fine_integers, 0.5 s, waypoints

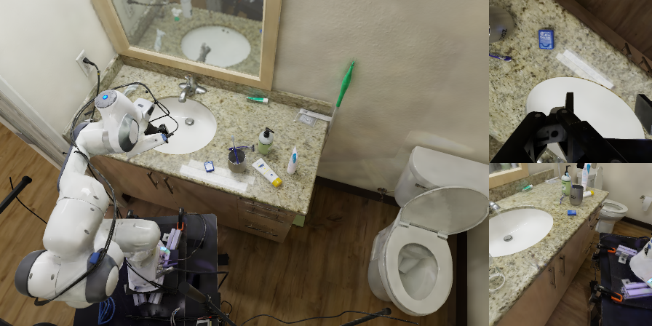R 101 346 290, 19 12 -98, -95 -24 -21, 64. Camera 406 -275 1332, 2 45 -89, 100 -4 0
10073,34635,29003,-23212,17883,-1102,6382

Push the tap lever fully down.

13391,51795,27062,-21316,20739,658,0
